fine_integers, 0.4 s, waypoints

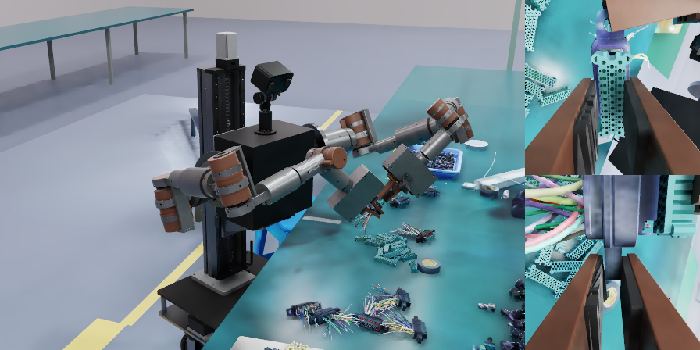R 515 8 148, 24 70 -67, 40 55 73, 8. L 497 69 173, -41 -56 -72, -41 -59 70, 13. Base. Camera 1446 -1395 861, -66 67 -34, 71 70 0
51466,802,14773,7381,27211,12568,830,49672,6882,17258,22819,-7219,-3049,1337,0,0,0

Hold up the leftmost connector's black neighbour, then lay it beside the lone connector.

51501,777,14671,7396,27235,12536,0,49129,6176,15865,22908,-7113,-3029,0,-1,0,-2
